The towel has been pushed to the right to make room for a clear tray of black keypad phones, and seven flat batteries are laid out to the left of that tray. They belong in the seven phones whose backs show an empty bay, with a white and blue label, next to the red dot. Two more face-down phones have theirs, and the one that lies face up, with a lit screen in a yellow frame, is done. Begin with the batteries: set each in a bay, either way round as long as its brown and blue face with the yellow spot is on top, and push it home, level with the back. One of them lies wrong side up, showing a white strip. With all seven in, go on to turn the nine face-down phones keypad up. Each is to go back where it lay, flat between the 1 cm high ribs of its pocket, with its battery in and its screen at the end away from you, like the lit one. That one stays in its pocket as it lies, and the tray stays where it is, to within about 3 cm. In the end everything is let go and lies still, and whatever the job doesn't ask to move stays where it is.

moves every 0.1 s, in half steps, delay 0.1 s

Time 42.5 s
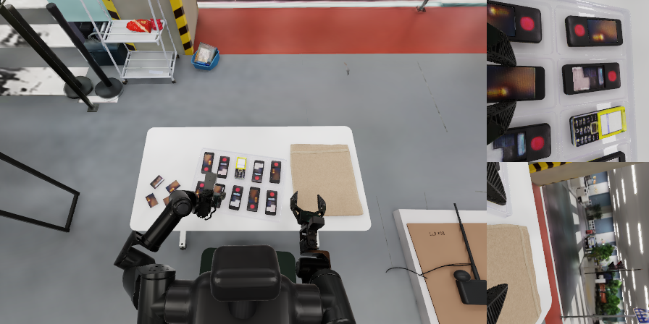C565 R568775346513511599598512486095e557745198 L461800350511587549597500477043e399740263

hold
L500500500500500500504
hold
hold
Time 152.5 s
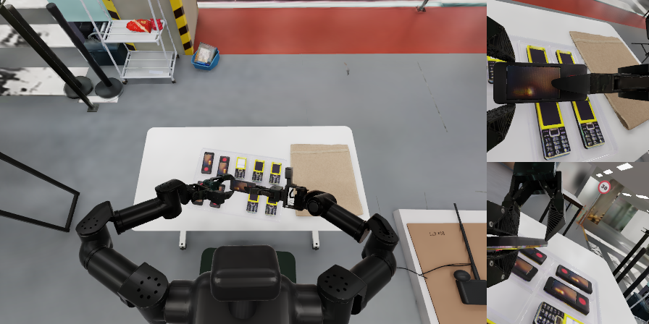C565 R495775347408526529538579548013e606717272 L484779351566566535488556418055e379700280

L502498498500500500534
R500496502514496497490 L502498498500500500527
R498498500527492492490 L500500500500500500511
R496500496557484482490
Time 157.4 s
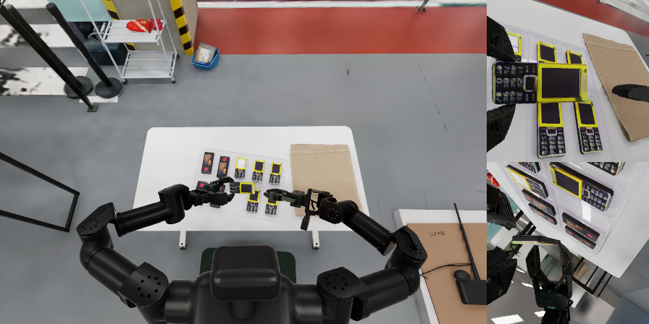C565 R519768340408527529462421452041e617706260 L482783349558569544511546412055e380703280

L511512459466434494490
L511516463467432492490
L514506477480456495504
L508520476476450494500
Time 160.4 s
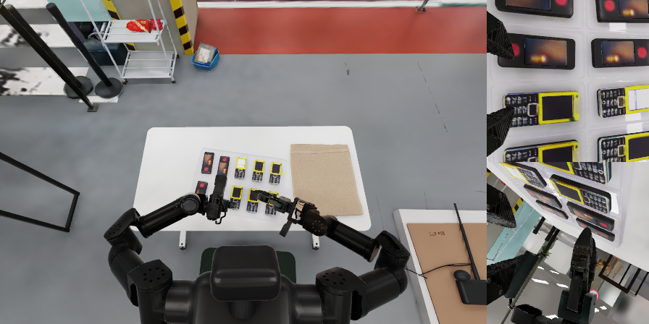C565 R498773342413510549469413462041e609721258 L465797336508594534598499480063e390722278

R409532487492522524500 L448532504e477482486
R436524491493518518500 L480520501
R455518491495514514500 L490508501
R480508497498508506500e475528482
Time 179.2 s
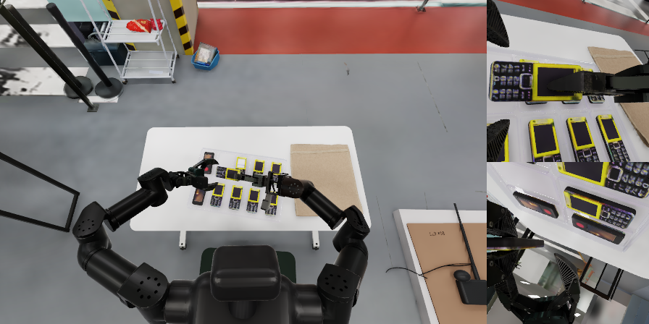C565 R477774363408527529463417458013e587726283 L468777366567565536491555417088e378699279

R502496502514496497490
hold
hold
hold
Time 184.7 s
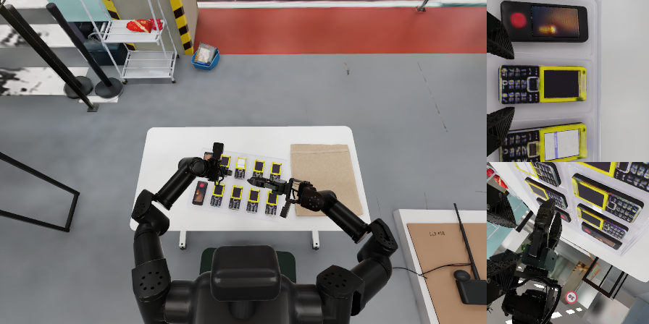C565 R497770357410519539464417457041e601725268 L464802378507594532598499483063e413719298

R413540478492530531500 L403460531504494500500
R417540478492530529500 L396496530502494500500
R439534484492524524500 L419520516
R459526485493520518500 L453524511
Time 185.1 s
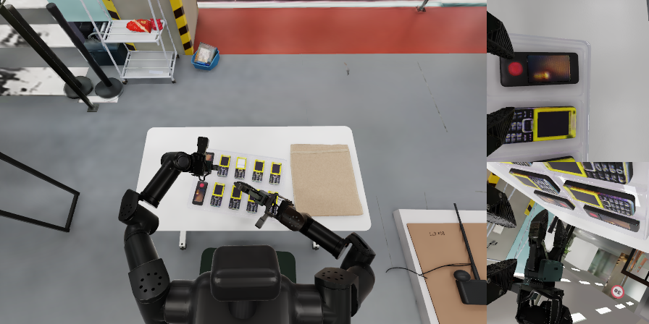C565 R481776353418503557475409468041e591738261 L445799383505594534599500486063e406715297

R484514497497512508500 L486516505
R494506496 L492502503
R504502502 L500496504
L502496502
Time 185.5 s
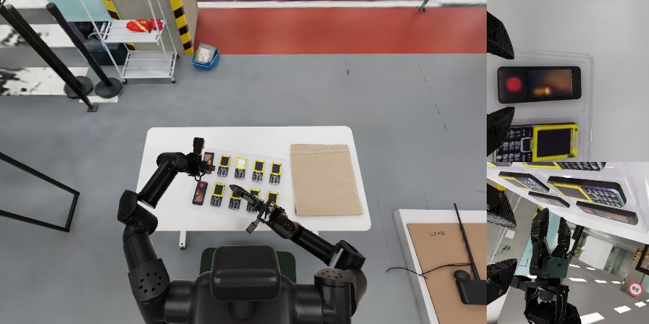C565 R478778352421501561477407471041e587742258 L443801383505594534599500486063e406714297

L502496502
L502496502
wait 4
L502510502500498500500
L504522500500496500500
L504532498
L501538492498498500500
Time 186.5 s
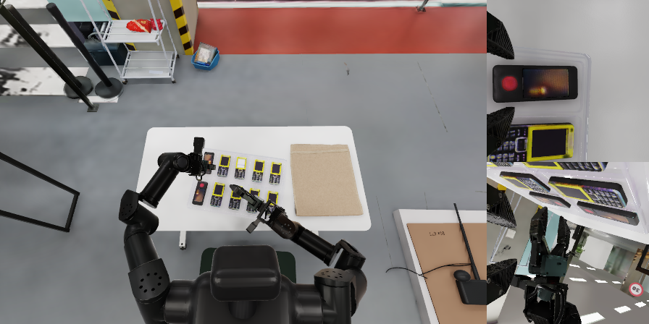C565 R479778353421501561477407470041e587742258 L444803385504594535599500488063e407715298

L498528494
L498520494
L500512496500498502495
L500508496500500502495
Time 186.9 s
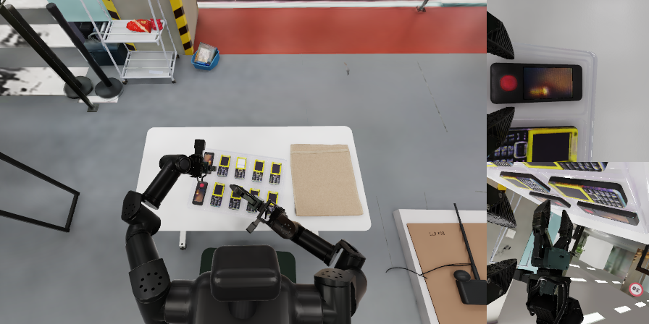C565 R479778353421501561477407470041e587742258 L444807385503594535599500489062e408716297

L502506494498500500486
L500502496498500500488
L500502496500500500492
L498502498500500500494
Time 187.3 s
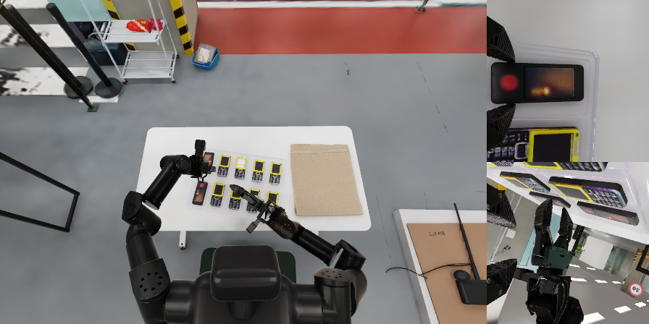C565 R479778353421501561477407470041e587742258 L444807384503594534599500489055e408716297

L498502498500500500493
L498500500500500500493
L498500500500500500504
L498486498
L498472498502504498490
L507444492510516495490
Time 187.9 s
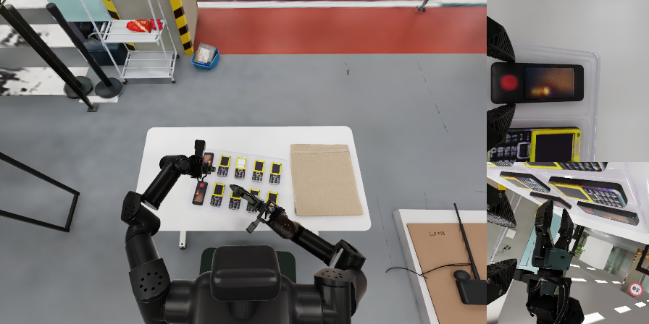C565 R479778353421501561477407470041e587742258 L444805383504594535599500488055e404716295

L509424483519526493504
R489500509 L515416453525538490500
R477498518 L519416429529544488500
R449494534 L520436419531544490500
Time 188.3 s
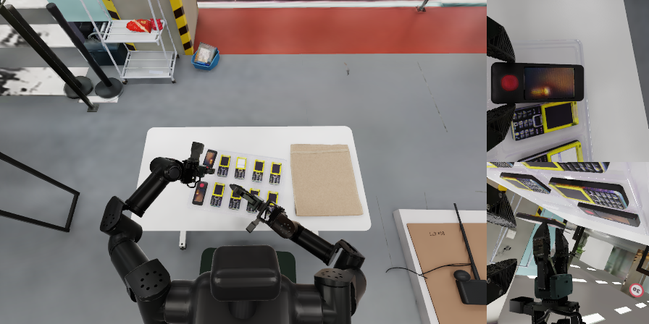C565 R477778354421501561476407470041e583743260 L448788375522586547593497463055e389712285

R432496547 L520456423529542490500
R426494553 L515478435521536491500
R430496555 L507490452516528495500
R447496540 L502498474508514499500
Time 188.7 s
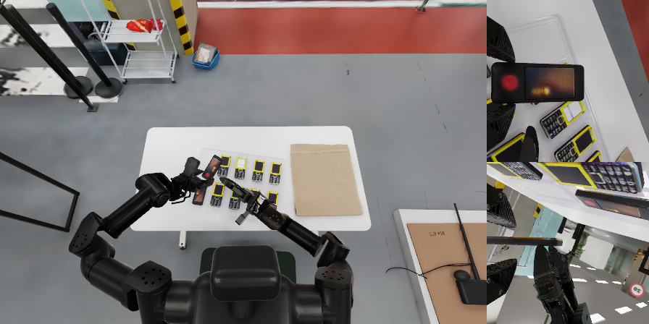C565 R463777365421501561477407470041e573744267 L452781364540574553580500440055e376706271

R464498527 L501502486
R481502513500500500466 L504498498
R490498503500498502466
R496500500500498500474
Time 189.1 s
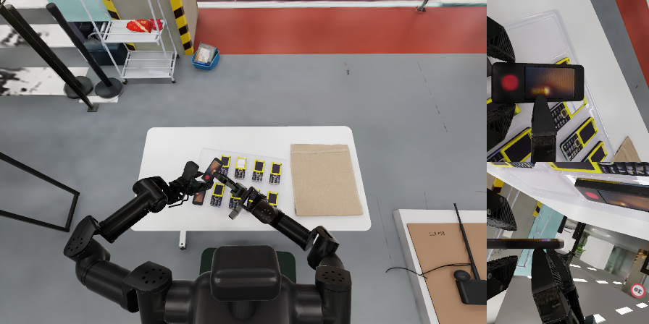C565 R459777368421500561477407470015e566744271 L451781363541574553579500438055e374705269

R498498500500500500492
R498498500500500500495
R498498500500500500495
R498498500500500500495 L502498498500500498524
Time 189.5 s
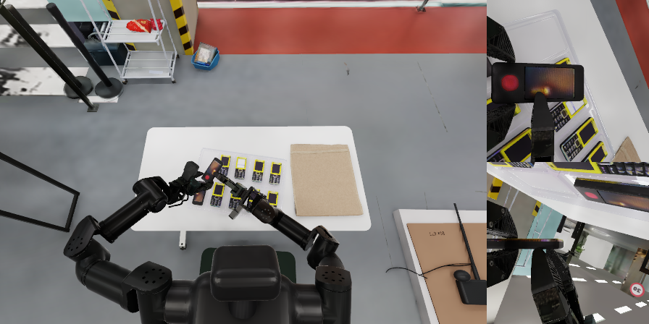C565 R459777368420500561477407470013e566744271 L451781363541574553579501438055e374705269

L502498498500500498524
R498498500489500509490 L500502500500500500518
R498498500477500518490 L496502500500500502507
R500496500451500539490
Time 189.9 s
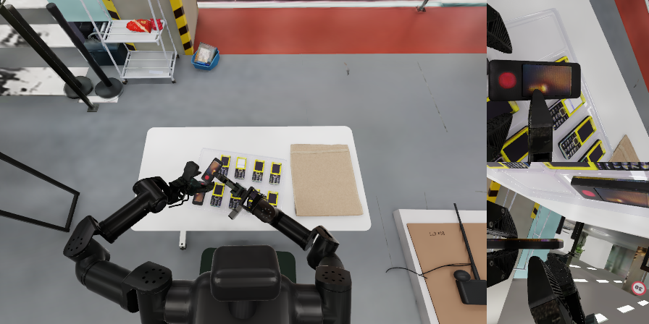C565 R458777368420501560483404478013e565744271 L452781362541574553579500438077e374705268

R502498502428500555490
R504498504417502566490
R506498506411502570490
R506502504409502570490e479508490
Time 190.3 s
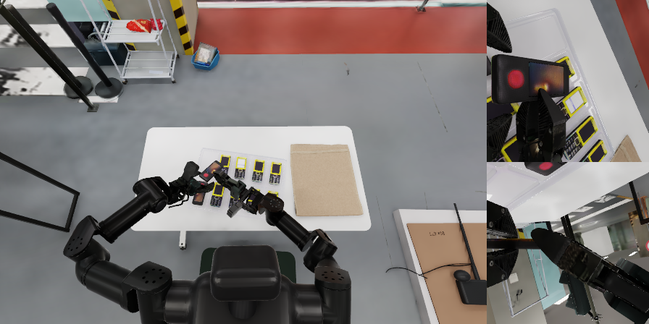C565 R457777367420500560528412538013e562746268 L452781362541574553579500438077e374705268

R508500505409502570490e479510486
R500504498411500570490
R500502498411502572490
R504502500409502572490
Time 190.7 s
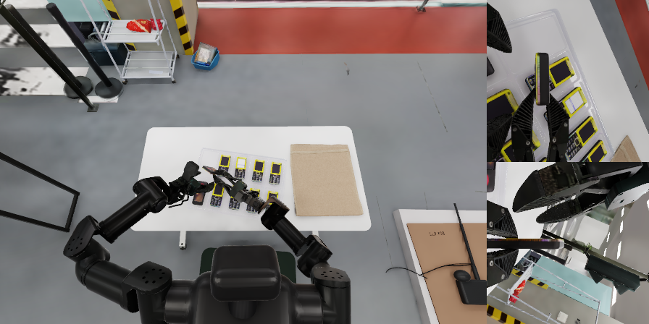C565 R458778368420500560559480578013e557749264 L452781362541574553579501438077e374705268

R504496500409502572490e496510476
R502490502411502572490e503506486
R498492498413500570490
R500494500419500562490
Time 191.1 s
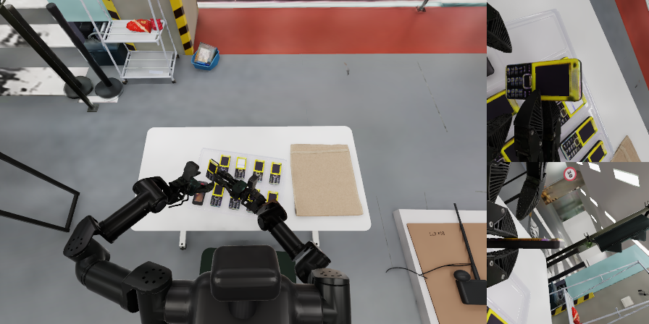C565 R458778368421500561548563561013e555751260 L452781362541574553579501438077e374705268

R504492502430500557490
R508492507453502539490
R506498504472502522490e515496511
R504500504487502511490e519494513
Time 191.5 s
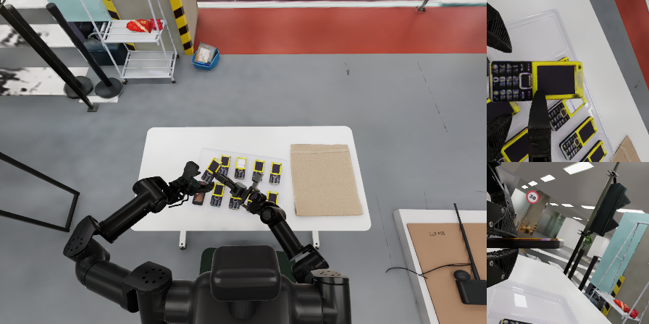C565 R458776368421499562523593530013e553751259 L452781362541574553579501438077e374705268

R500504500
hold
hold
hold
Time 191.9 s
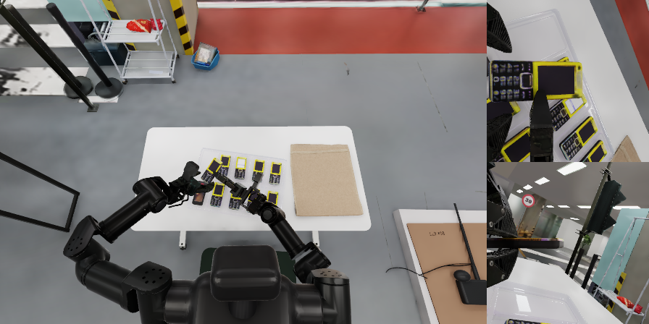C565 R458777368421500562523593530013e555751260 L452781362541574553579501438077e374705268

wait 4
L500504502500498498500
L498506502
L496510500
Re519494513 L496508500498498500500
Re523492516 L498506500498498500471
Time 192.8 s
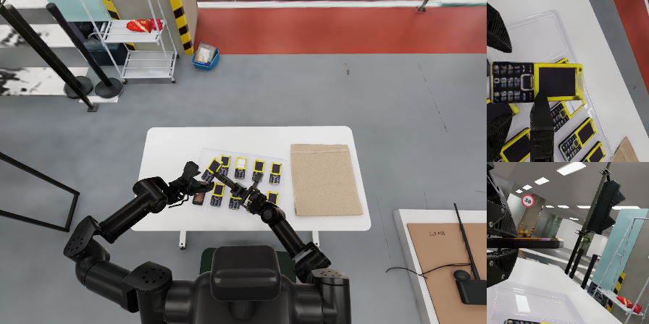C565 R458776368422499562522593529013e556750260 L451781363541574554579500439077e374705268

R496504496 L500504500498500500471
R498502498 L500502500498500500477
L500500500500500500491
L500500502500500498493
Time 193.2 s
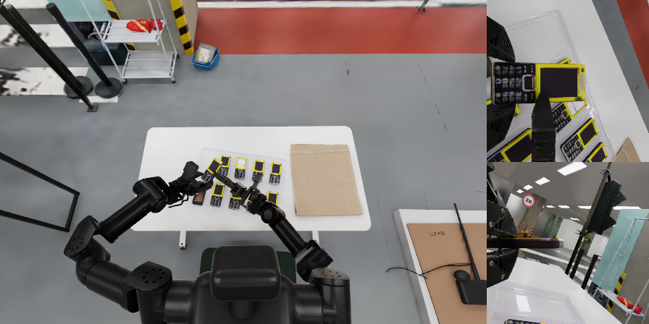C565 R458777368421499561523593530013e557750262 L451782363541574553579500439055e374705268

L500500500500500498493
R502502500500500500530 L500502500500498500494
R502502500500500500530 L500500500500500500504
R521502485500500498525 L502500498500500500490
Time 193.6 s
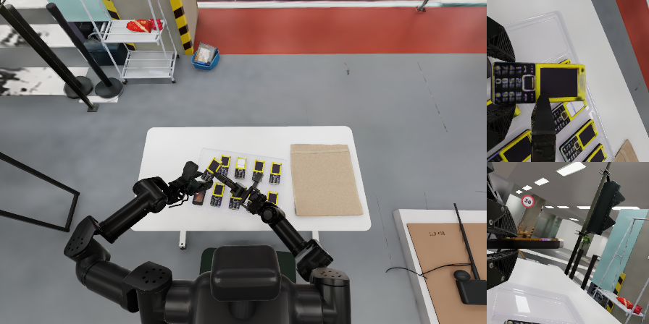C565 R458777368421499561522593530032e560750261 L451782363541574553579500439055e374705268

R540504471498500498510e554500480
R572506445e584500454 L499502508498498500504
R590506424 L495502520496496502500
R577508433 L489504541488484505490
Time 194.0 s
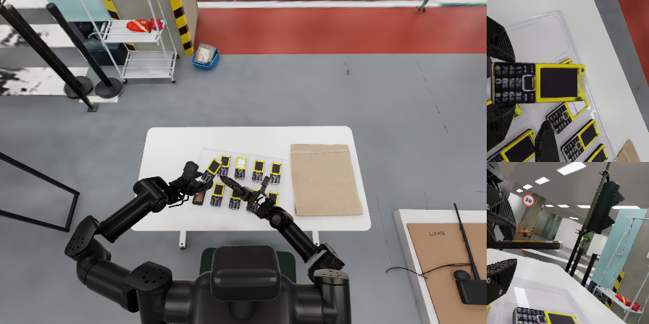C565 R472778358421501561524593529041e571749255 L450783364539576552580499440055e377707271

R553500456 L486506557483472509490
R526496478 L487518571479466511504
R509500493 L486534577475462510500
L491552566473462510490
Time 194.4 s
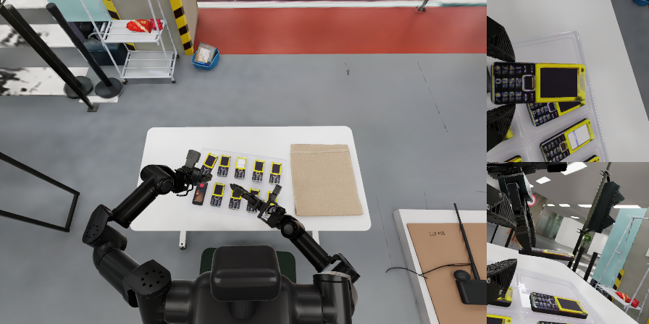C565 R478778352421501561524593529041e579748248 L445790375520587545593498462055e388711283

L496566552475464510490
L500566530481474509504
L503558512486482505500
L502542506492490503490
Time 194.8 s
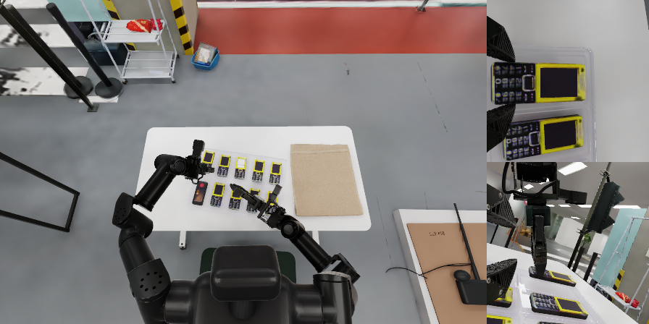C565 R478778352421501561523593529041e579748248 L444803382507594534598499482055e403715295

L502528504
L502512504500500500504
L498504502
L498500502502500500514
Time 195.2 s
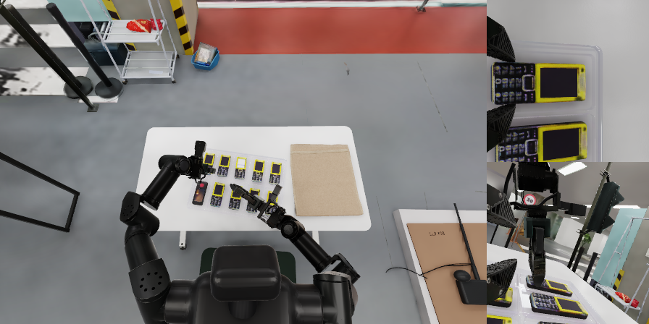C565 R478778352421501561523593529041e579748248 L444807382506594533599499483055e407716297

L500500502502500500508
L498502500500500502506
hold
hold
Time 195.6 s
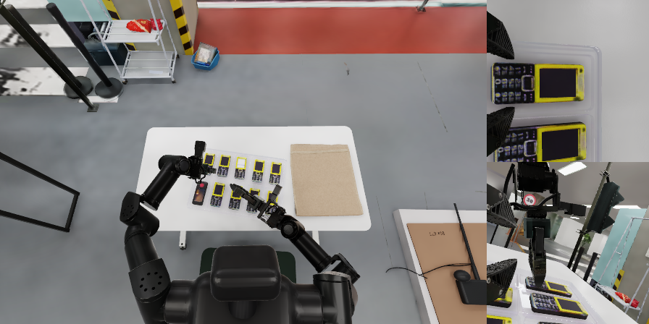C565 R478778352421501561523593529041e580748248 L444807382506594534599500483063e407716297

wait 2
R510484499502498498500 L500484500
R518470497502496496500 L500470498
R526458474506474476500 L495444480
R528448450509454459500 L491430459
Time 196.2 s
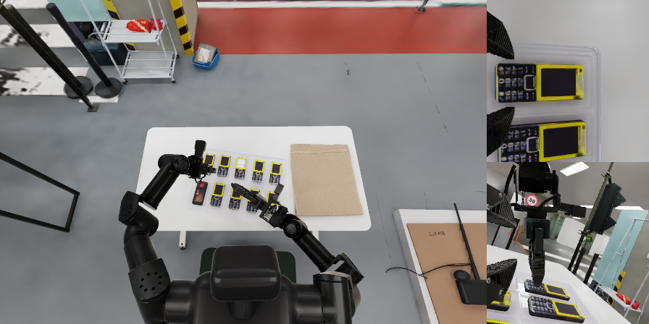C565 R480774348416506554527591532041e586744250 L444801380505594533599501483063e403716294

R523454460515452457500 L482448422
R507476462515456461500 L478470390
R502496478508476476500 L471498372
R502494498503494492500 L471512372498502500500
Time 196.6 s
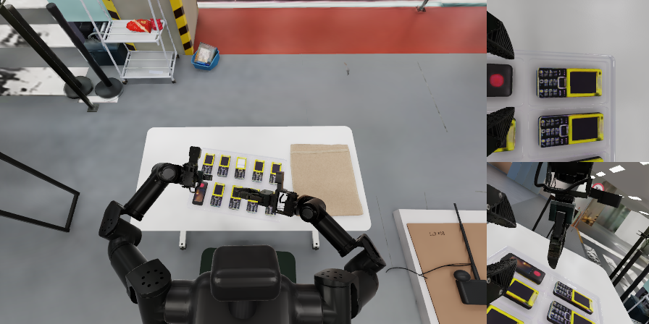C565 R483767342408524531537579548041e597734259 L440792362506594535599500483063e389716282

R500506496 L474526384
L477532398
L487534433
L491534461
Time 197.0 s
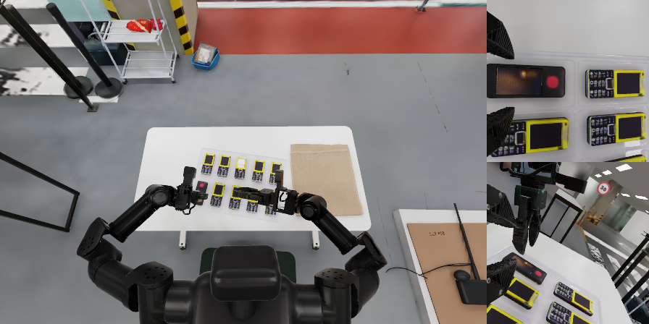C565 R483768341408525530538579548041e598733261 L436798343506594534598500482063e379714269

L497518484
L499508490
hold
hold
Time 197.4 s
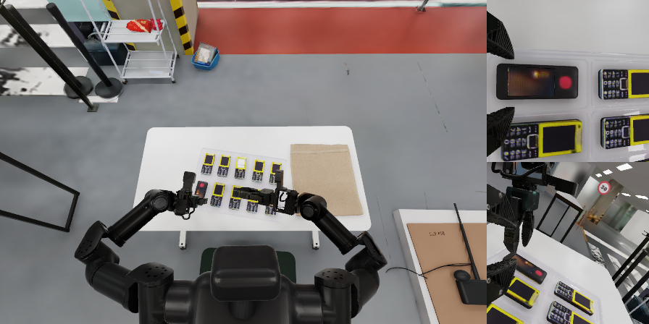C565 R483768341408526530538579548041e598733261 L436800341506594533598500482063e378715266

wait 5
L500512500500500500505
L500526500500500500505
L500534498
L502536496
L500526498
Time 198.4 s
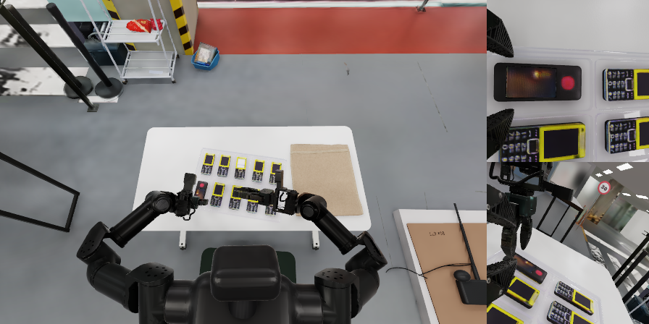C565 R483768341408526530538579548041e598733261 L436805341506594534598500482067e378716266

L500518496
L498510500500500500494
L496508498500500500493
L494506498500498502481
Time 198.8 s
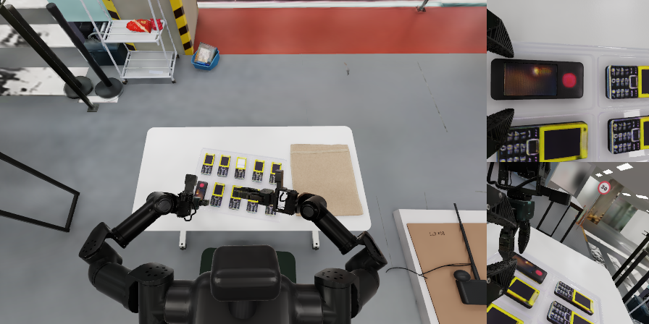C565 R483768341408526530538579548041e598733261 L437807341507594534598499482064e379717266

L494504498500498502484
L496502498498500502489
L498502498498500500494
L500502498500500500494
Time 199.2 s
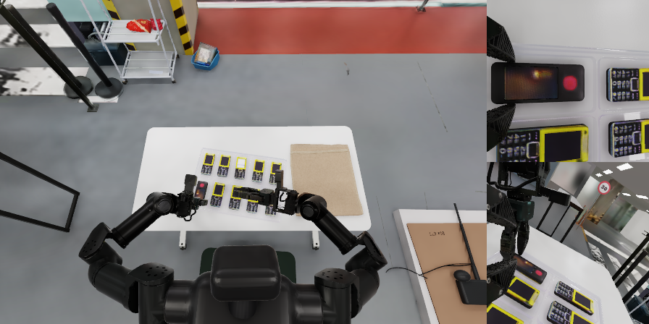C565 R483768341408526530538579548041e598733261 L436807341506594534598500483055e379717266

L500502498500500500494
L500502498500500500504
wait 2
L500496498
L500492498
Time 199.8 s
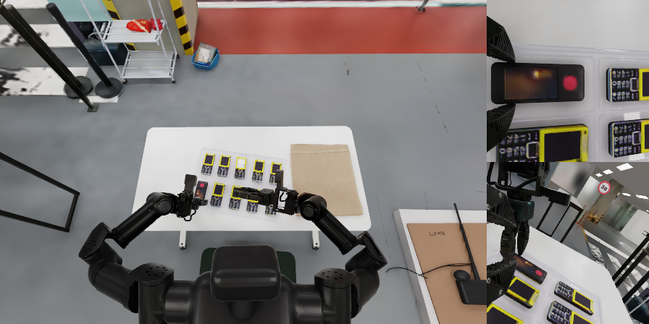C565 R483768341408526530538579548041e598733261 L436807341506594534598500483055e379717266

L500480500
L502470504
L503458512508510501500
L505452516512520501490
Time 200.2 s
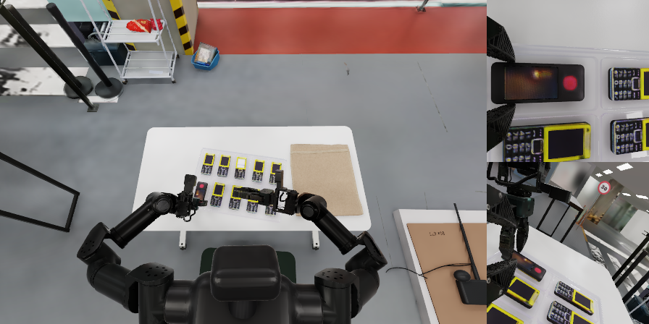C565 R483768341408526530538579548041e598733261 L436803340507594534598500480055e377715265

L509444519520538503504
L514438523528552504500
L520434526534566504500
L524434528536574505500
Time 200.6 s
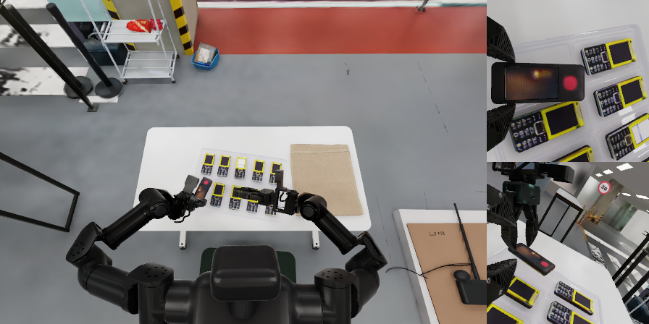C565 R483768341408526530538579548041e598733261 L440793344520587545584509446055e373707263

L524440526538576507500
L526448524540580507500
L525462516538580507500
L519472515536576507500
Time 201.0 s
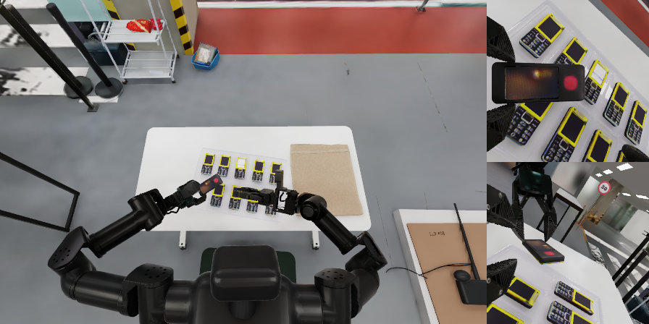C565 R483768341408526530538579548041e597734261 L447782349547574548538532413055e368699258

R488504505 L509482517532568506500
R473506510 L505486516530560506500
R445512516 L505486518524546504500
R426518523 L507488517520536501500
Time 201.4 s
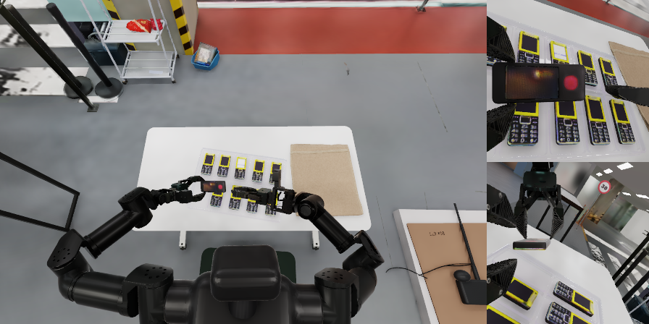C565 R478770343408526530539579548041e592735264 L449779350564567537496551414055e368699258

R416520524 L505490514512520501500
R418520526 L499492512
R438514520 L504490506
R457510513 L504490506
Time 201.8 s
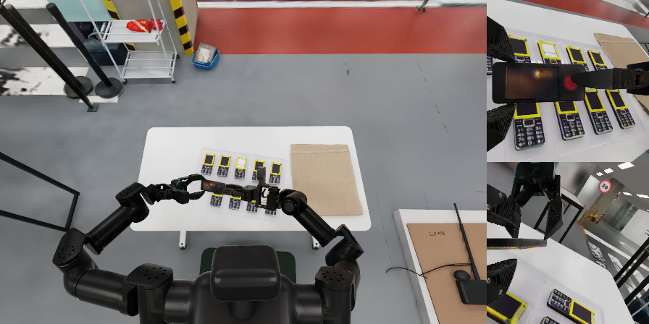C565 R462774347408526530538579548041e582739269 L449779351567566534488555417055e370701260

R481506509500500502466 L504492506
R492500501500500502466 L504492504
R500500502500500500475 L504494504
R498498500500500500492 L502494502
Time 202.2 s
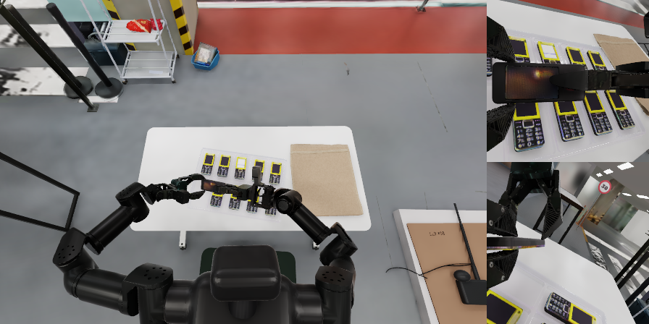C565 R460775349408526530538579548013e578740271 L450779352567566534488555417055e370701260

R498498500500500500495 L502496502500500500490
R498500500500500500495 L502496502500500500504
R498500500500500500495 L502496502500500500534
L502496500500500500534
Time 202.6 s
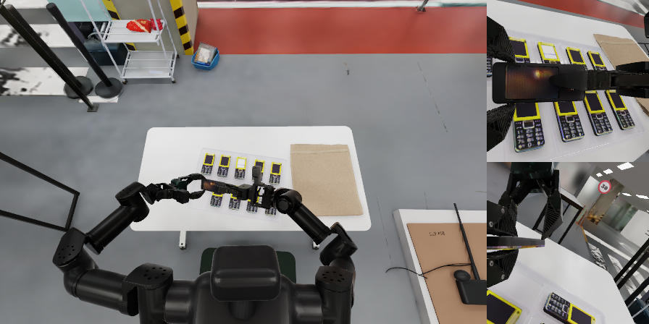C565 R460775349408526530538579548013e578740271 L450778352567566534488555417061e370701260

R498500500512496497490 L500500500500500500526
R498498500527492492490 L498504498500498500511
R500496500557484482490 L496504498
R500494500584476474490e516494499 L498506496
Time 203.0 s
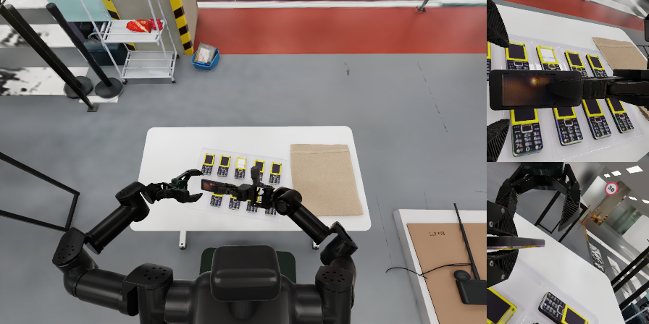C565 R460775349408526530540562567013e579739271 L450777353567565535489556418088e370701260

R496494494596470471490e514492501 L498504496
R496494494602468469490
R498500494605468466490
R498502496605470466490
